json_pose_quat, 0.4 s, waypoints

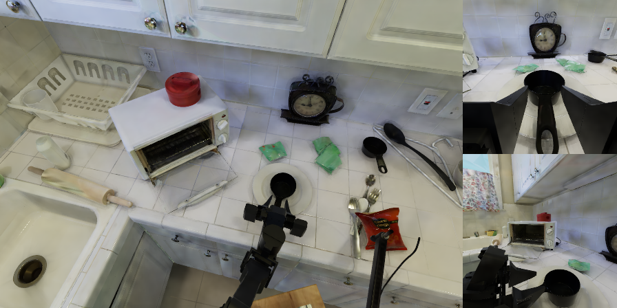R 289 -224 79, 84 -52 -15, -52 -85 -1, 44. Camera -7 -6 820, 56 -12 -82, -23 -97 -1
{"arm": {"position": [0.289, -0.224, 0.079], "rotation": [0.174, 0.730, -0.208, 0.627], "gripper": 0.044}}

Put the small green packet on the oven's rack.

{"arm": {"position": [0.365, -0.269, 0.111], "rotation": [0.132, 0.775, -0.300, 0.541], "gripper": 0.065}}
